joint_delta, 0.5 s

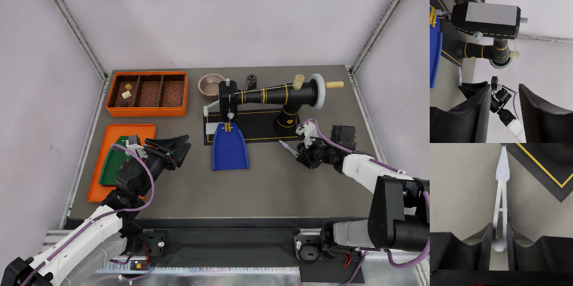R joints -5 81 34 -8 -32 -41, 304 -261 35, 51 49 -70, 71 -70 3, 18. L joints -29 42 13 24 -2 -95, 264 133 216, 90 -44 -9, 12 4 99, 36. Camera -100 10 858, 49 4 -87, 2 -100 -4

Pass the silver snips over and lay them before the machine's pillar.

R496513475514498501486 L501500500500500500501
